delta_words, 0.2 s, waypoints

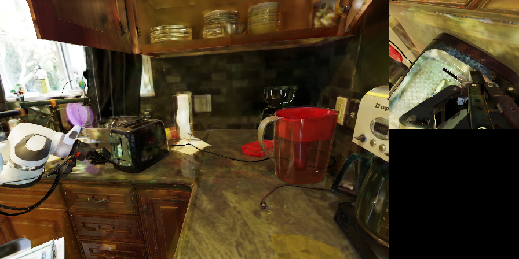R -362 348 739, 75 56 36, -67 61 43, 0. Camera 606, -2 29 96, 100 6 0

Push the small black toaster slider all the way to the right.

R right 5 down 2 tipleft 1 open 1
